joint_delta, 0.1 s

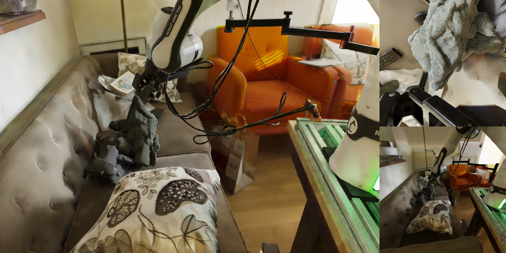R joints -39 50 2 -101 -10 178 8, 609 -447 353, 37 -27 -89, 59 81 0, 88. Camera 331 483 736, 10 -86 -49, -99 -11 0

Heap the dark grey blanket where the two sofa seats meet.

R503504498505500498501499
